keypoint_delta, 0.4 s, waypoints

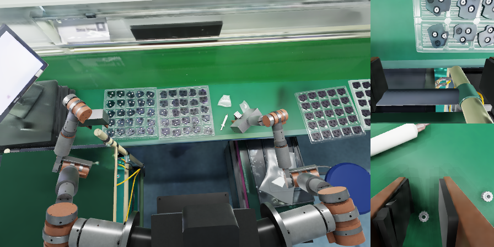R 269 1245 457, -30 90 33, 73 -1 68, 19. L -431 1108 384, 2 100 0, 100 -2 6, 72. Camera 1263, -1 94 33, 100 1 0

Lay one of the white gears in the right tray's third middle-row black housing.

R500502500503501503497501497 L498501499500500500500500500
